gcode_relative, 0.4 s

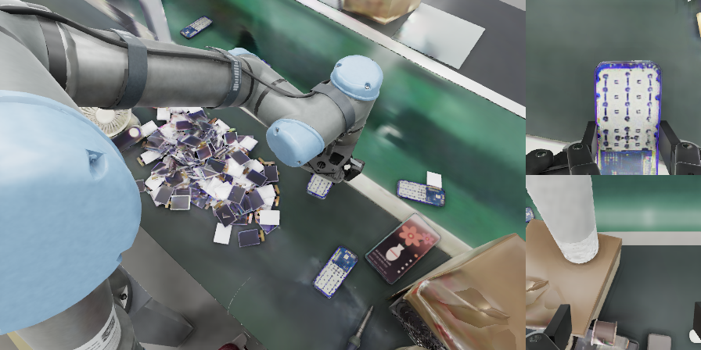R 367 -390 432, 48 -1 -88, 2 -100 2, 88. L 520 135 70, 0 0 -100, -21 98 0, 48. Camera 145 3 749, 36 31 -88, 65 -76 0

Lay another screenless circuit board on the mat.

T2 G91 G1 X-67.0 Y-55.1 Z-13.8 A0.0 B0.3 C-8.9 S7.9
